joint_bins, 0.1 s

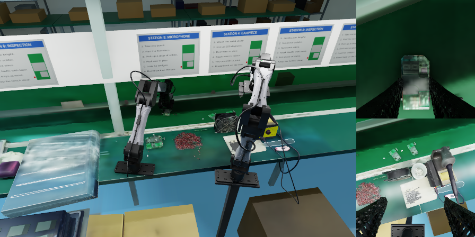R joints -14 77 99 -84 -6 -11, 277 -301 303, 47 0 -88, -2 -100 -1, 94. L joints -10 137 107 -41 -2 -6, 524 167 -6, 32 -2 -95, -7 -100 0, 43. Camera -668 -41 902, 77 9 -63, 11 -99 0

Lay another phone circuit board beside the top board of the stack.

128 128 128 128 128 128 255 126 112 103 138 121 120 90
